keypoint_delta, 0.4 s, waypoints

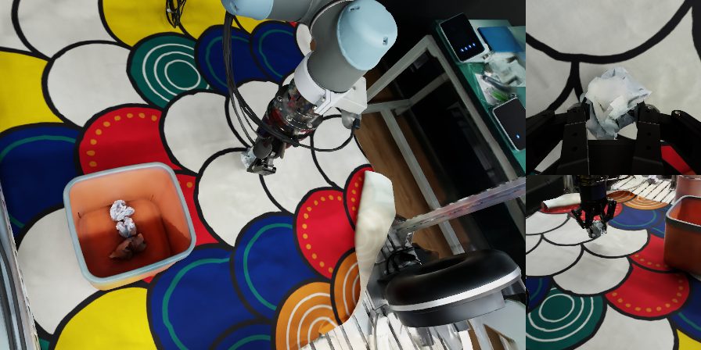R 242 613 349, 0 100 0, -6 0 -100, 43. Camera 659, 36 83 43, 92 -39 0

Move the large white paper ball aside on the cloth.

R442511587490501459508501540
